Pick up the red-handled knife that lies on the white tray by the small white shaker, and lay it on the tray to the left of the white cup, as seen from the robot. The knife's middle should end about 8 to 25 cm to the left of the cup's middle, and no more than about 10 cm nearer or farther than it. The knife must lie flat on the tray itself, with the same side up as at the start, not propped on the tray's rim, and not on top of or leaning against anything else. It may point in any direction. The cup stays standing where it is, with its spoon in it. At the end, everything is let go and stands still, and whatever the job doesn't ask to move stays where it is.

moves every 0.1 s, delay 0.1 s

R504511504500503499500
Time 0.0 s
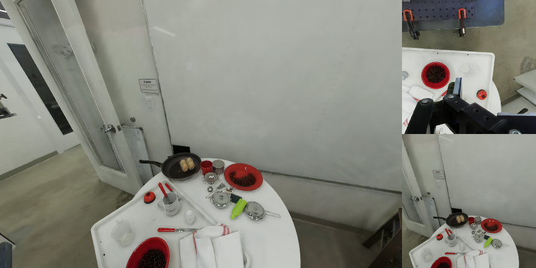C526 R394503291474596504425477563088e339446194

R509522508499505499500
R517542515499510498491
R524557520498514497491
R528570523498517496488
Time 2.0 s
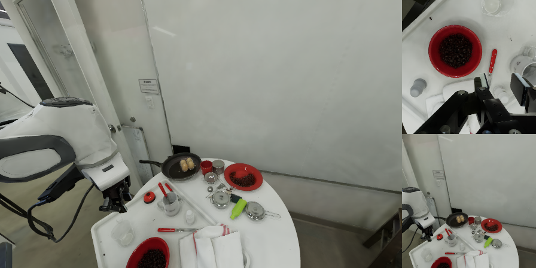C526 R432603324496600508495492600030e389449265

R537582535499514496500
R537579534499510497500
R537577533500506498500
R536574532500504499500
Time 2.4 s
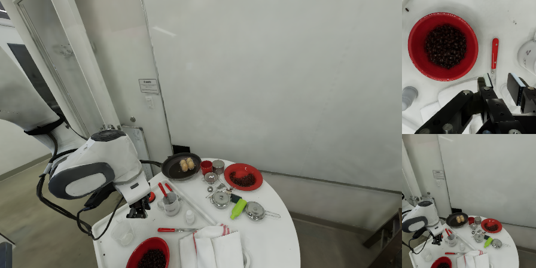C526 R440625332499600506505494600027e400467281

R536571532
R532560528
R528550524
R520531517
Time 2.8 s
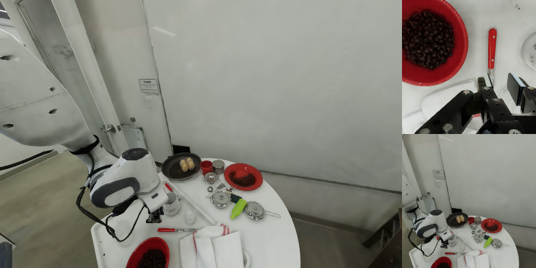C526 R447644338499600506506494600027e407483289

R515517512
R510506508
R508500506
R507499504
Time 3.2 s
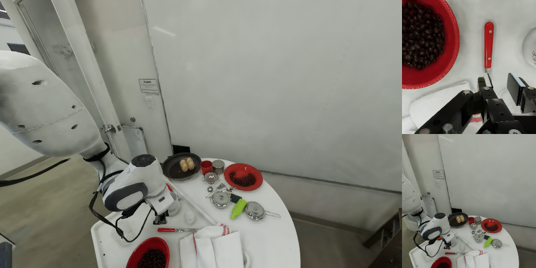C526 R449648340500600506506494600027e409490291

R506499503
R504500501
R502500500
hold
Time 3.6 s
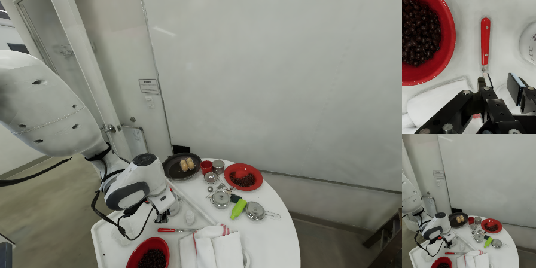C526 R451648341501600507507493599027e409490291

hold
hold
hold
hold
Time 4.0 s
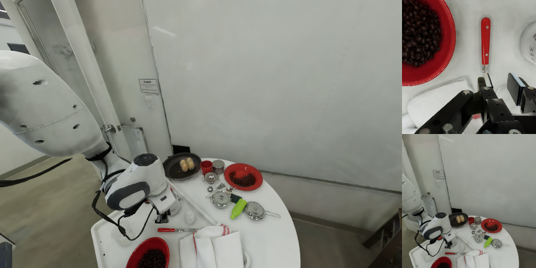C526 R451648341500600507507493599027e409490291

R496519502500499500500
R493539503500498500500
R493558504500497499505
R493570506501497499505
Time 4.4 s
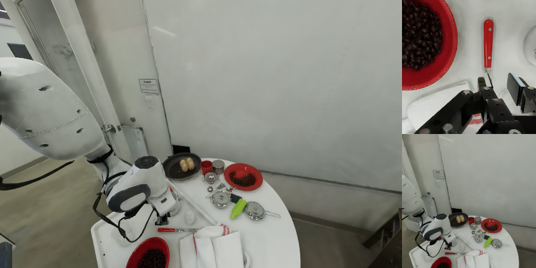C526 R449655340499600505507495600028e410496292

R497565508502497498500
R500555510503498498500
R503538511503498497500
R504524511503498498500
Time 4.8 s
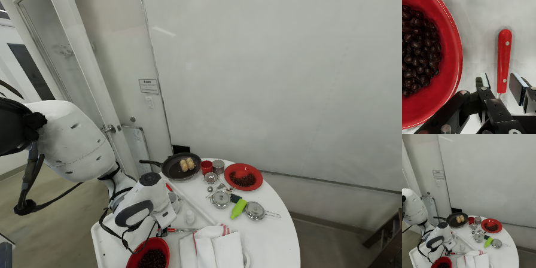C526 R447672339498600504507496600032e411510294

R504512511503498498500
R503506509502498498500
R501504506502498498500
R500503505502498498500
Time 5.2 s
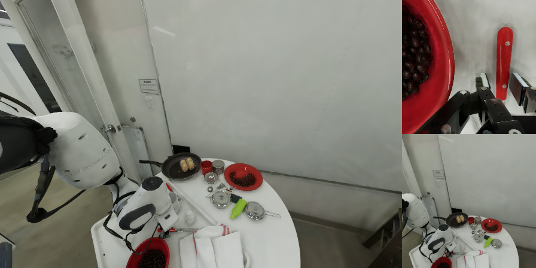C526 R448675341499600505507495600032e411515294

R500502504502498499500
R500502504502498499500
R500503504502498499468
R500503504502498499468
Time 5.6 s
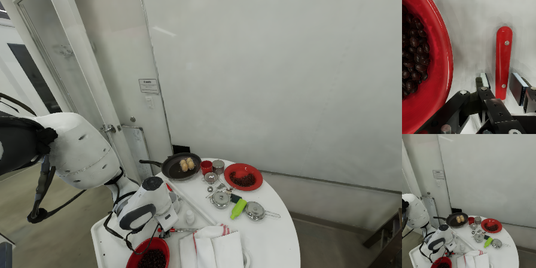C526 R449675341499600506507494600029e411515294

R499503504501498499471
R499503503501498499480
R498503502501498499486
R498503501501499499487
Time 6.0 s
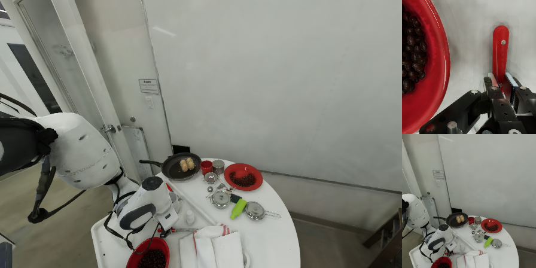C526 R449675342500600507506493600013e411515294

R498496500500499500487
R498489499
R498470499498499500490
R499451498497500500490
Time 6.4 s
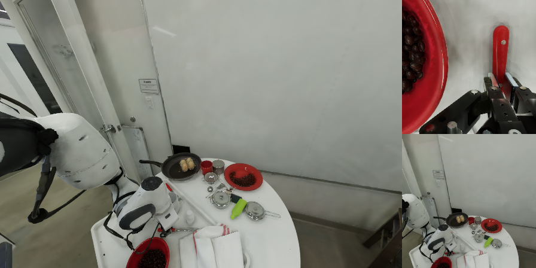C526 R449675343500600507505493600013e410513295

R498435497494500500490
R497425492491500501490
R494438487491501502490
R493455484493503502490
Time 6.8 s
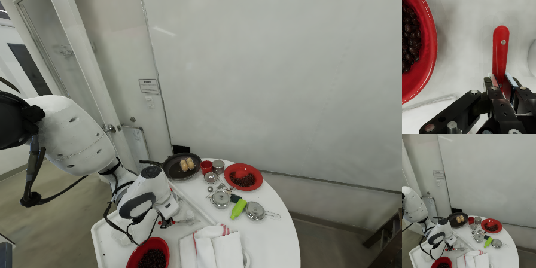C526 R450661347501600505501495600007e408506295

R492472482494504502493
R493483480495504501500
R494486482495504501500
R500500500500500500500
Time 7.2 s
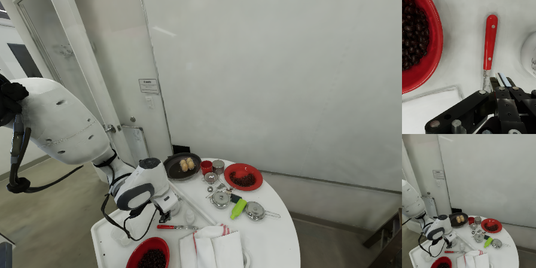C526 R450658344501600503502497600000e406500296

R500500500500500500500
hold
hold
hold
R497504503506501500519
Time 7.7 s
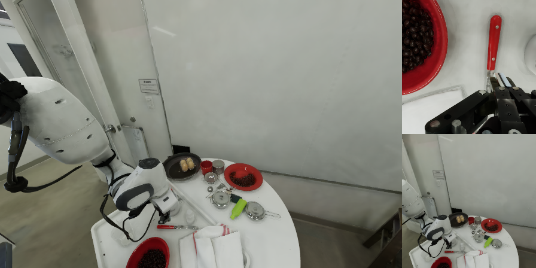C526 R449658344501600502502498600000e407500295

R494508504511503500519
R492513504513503500529
R492518502514503501520
R496526501510502501512
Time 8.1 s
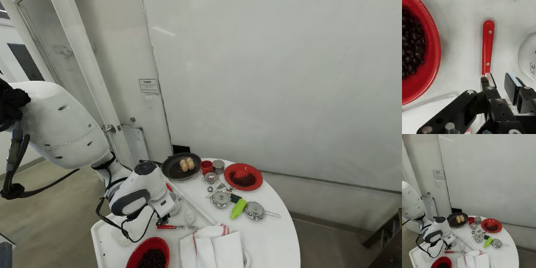C526 R447660345501599512506488599029e410502293

R499532502507501500500
R501536504504500499500
R502538508503499499500
R503532510503499499500
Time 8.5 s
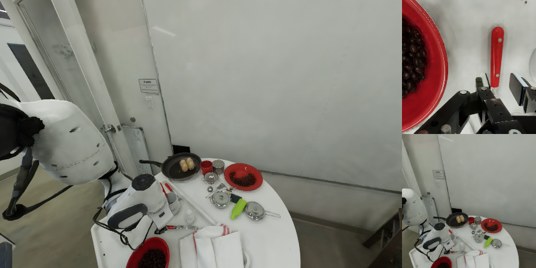C526 R445668343500599515508485599032e414508291

R505525510503499499500
R506517510503499498500
R506511510503499498500
R505508509503498499500
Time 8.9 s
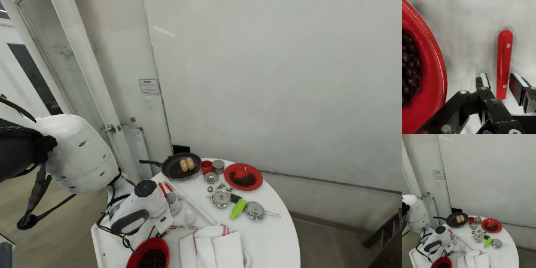C526 R446674344500599515508485598032e415514291

R504506508502498499500
R503505507
R503505506
R503505506502499499468
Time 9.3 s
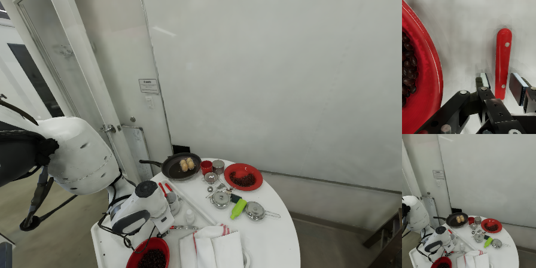C526 R446674345501599516508484598032e415515291

R503505506502499499468
R502504505502499499471
R501504503502499500481
R501501501501499500487
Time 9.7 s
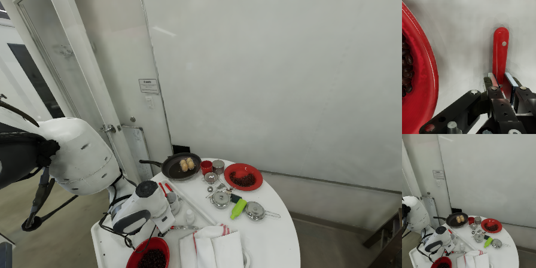C526 R446675345501599516507484598014e415516291

R501501501501500500487
R500494499501500500487
R499487497
R497470496
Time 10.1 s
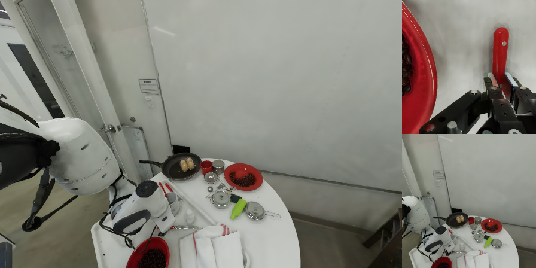C526 R446674346501599517506483598014e415515291

R493453493
R489437492
R484425490
R485438488
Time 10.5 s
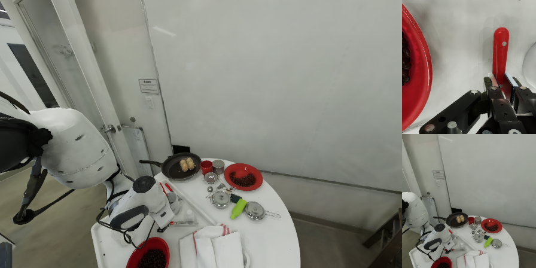C526 R446664348502598519506481598014e414507291

R486456485
R488474483
R490486484
R492491487
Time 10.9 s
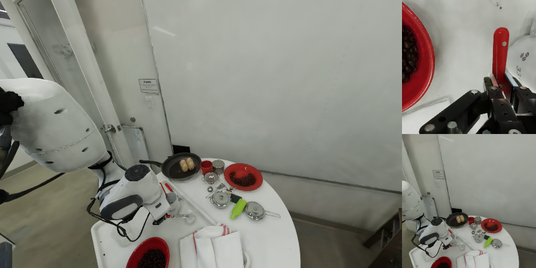C526 R444655346502598519506481598014e413497290

R495495491
R498497495
hold
hold
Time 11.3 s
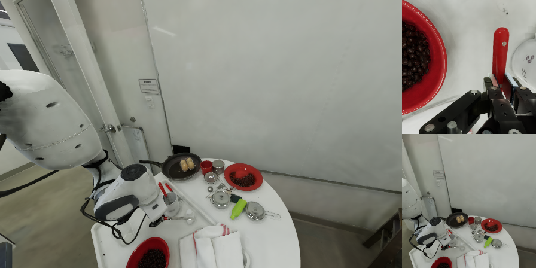C526 R443653343501598517506483598014e413494289

R500501503
R500502503
R500502503
R500502503
R500502503
R501502502
R501501502
R502501502
R490499508499503500490
R479497514497506500490
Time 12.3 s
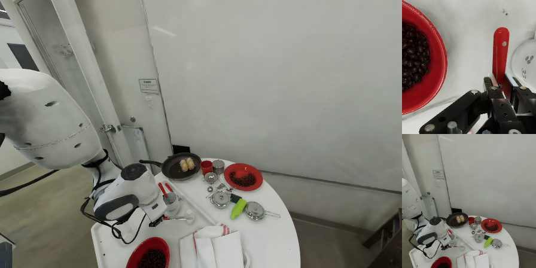C526 R442653344500598517507483598014e411494290

R461495523494510501490
R448492530492512500490
R441491534491513499490
R440491535491512499490
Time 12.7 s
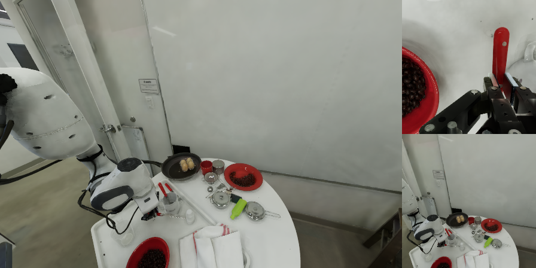C526 R428652352498599512517489598014e399493297

R442494534492512498490
R446497532492512498490
R457508526493512498490
R466518523494511498490
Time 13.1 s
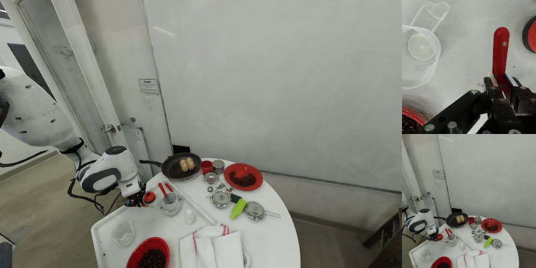C526 R406650363498600504527497596014e380493305

R482533516496508498490
R494545511498505497490
R504552506499503497490
R509554504499502497490
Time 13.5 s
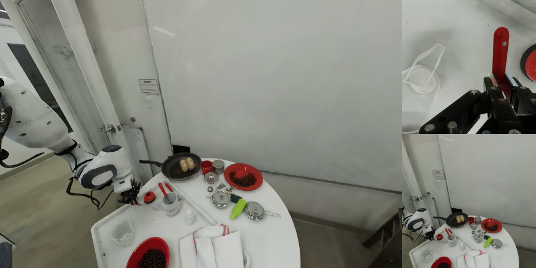C526 R398658366497600500532501595014e372500308

R510548505500501497490
R510540506501501497490
R510530506501501497490
R509522506501502497490
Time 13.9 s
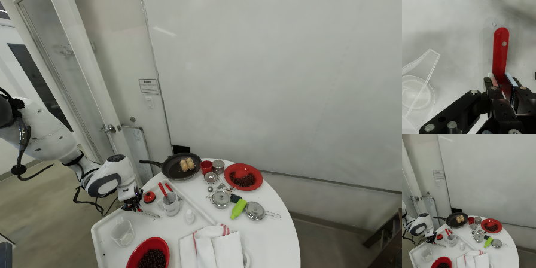C526 R399670366498600499532502595014e372510310

R509516506502502497490
R508513505501501498490
R508510504
R508508503
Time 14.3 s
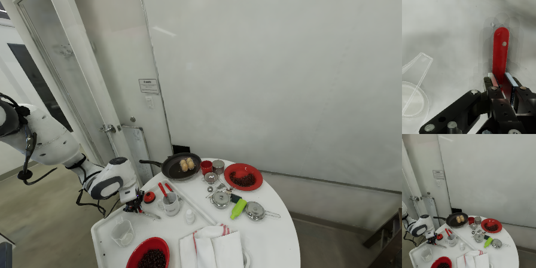C526 R399672367498600499533501595014e372514310

R507507501
R507506500
R506505500
R505504500
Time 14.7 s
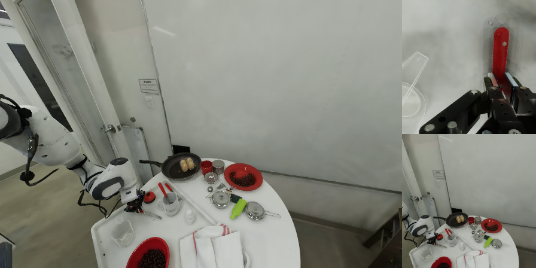C526 R400674367498600499533501594014e372515310

R503502501
hold
hold
hold
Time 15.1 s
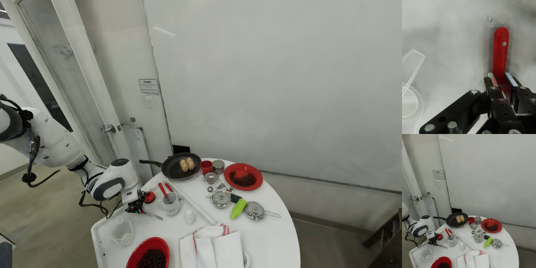C526 R401674367499600500534501594014e372516310

hold
hold
hold
hold
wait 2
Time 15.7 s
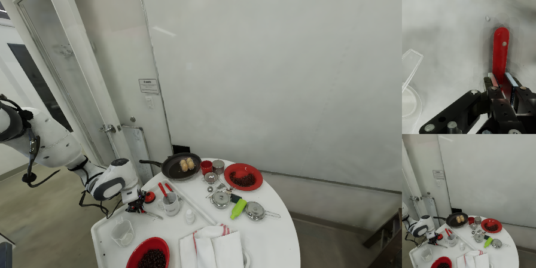C526 R401674368499600500533500594014e372516310

R499499498500500499520
R499499498500500499520
R500493498500500499520
R500487497500500500512
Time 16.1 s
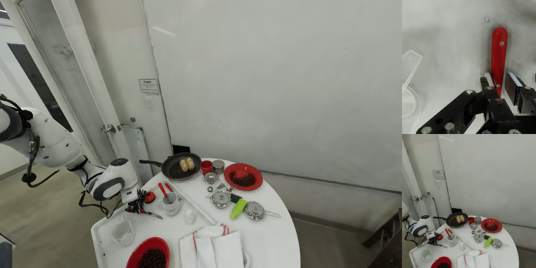C526 R401674368500600500533500594030e372515310

R500468497
R499449497
R498429496
R496416494
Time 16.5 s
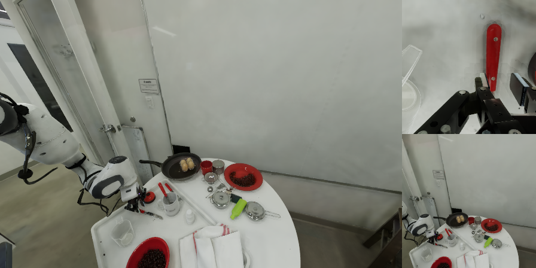C526 R402666370502600502533497594034e371509310

R494422490498500502540
R492433486497500503540
R491455483497500503540
R492474483497500503540
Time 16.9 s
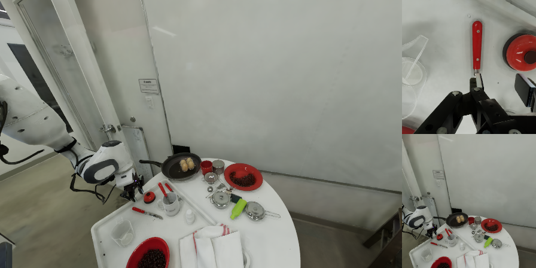C526 R402647371502600503533496594053e369495308

R493487485497500503535
R495493488497500503526
R495493491497500502517
R495493494498500502509
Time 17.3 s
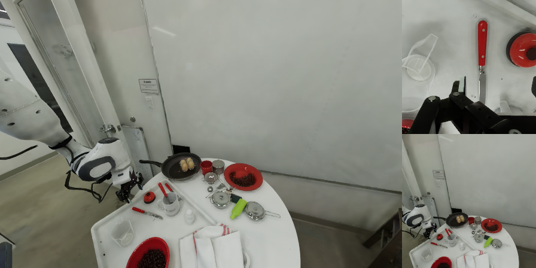C526 R402646368502600502534498594088e368490306

R496492496
R497493497
R498495498
R499498499
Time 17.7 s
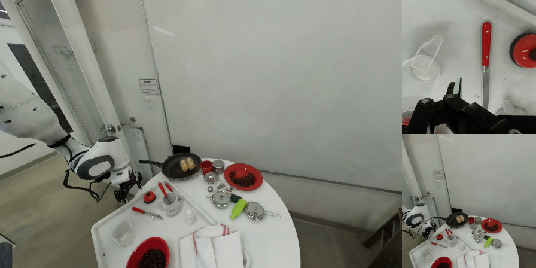C526 R401644367500600500534499594088e368489306

hold
hold
R501502501
R501502501
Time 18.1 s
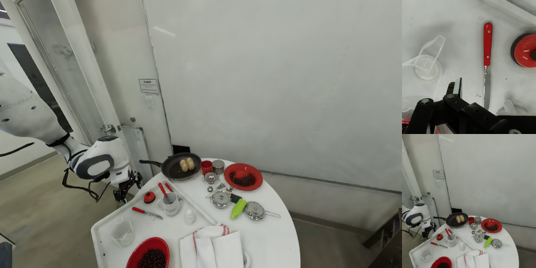C526 R401644367500600500534500594088e368488306

R501502501
R501502501
R501502501
R501502501
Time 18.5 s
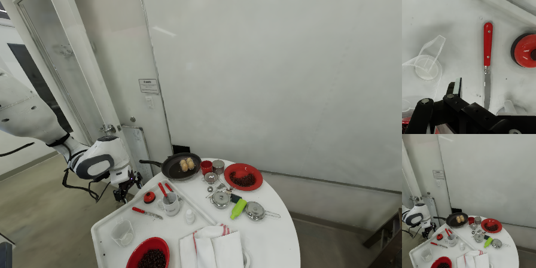C526 R401644367500600500534500594088e368488306

R501502501
R501502501
R501502501
R501502501
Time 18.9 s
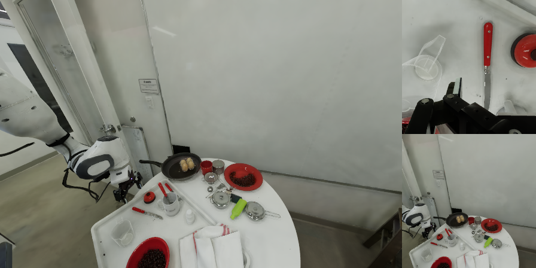C526 R401644367500600500534500594088e368488306

R501502501
R501502501
R501502501
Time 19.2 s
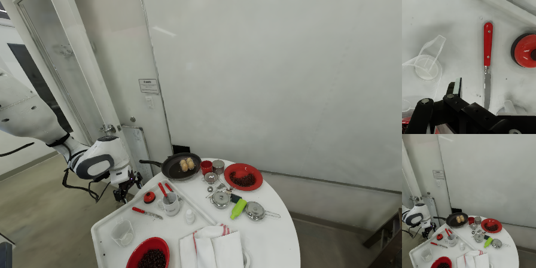C526 R401644367500600500534500594088e368488306

R501501502
R501501502
R501500503
R500500503
done
